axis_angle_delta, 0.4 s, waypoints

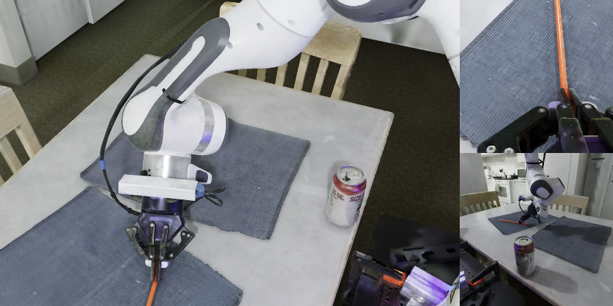R 529 65 19, -20 68 -70, 96 28 -1, 7. Camera 190 504 798, 30 -68 -67, -92 -40 0

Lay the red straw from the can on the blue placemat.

position: 0.7 -0.2 0.4; rotation: -0.18 -0.71 -0.68 1.2; gripper: 0.0
